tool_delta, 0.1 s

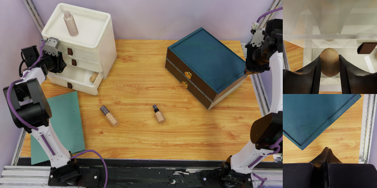R 408 693 511, 4 88 48, 100 0 -8, 0. L -391 846 674, 26 50 82, 95 2 -31, 28. Camera 960, 0 86 51, 100 0 0

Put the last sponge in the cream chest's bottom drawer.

R500500500500500500500 L476502517499501499494
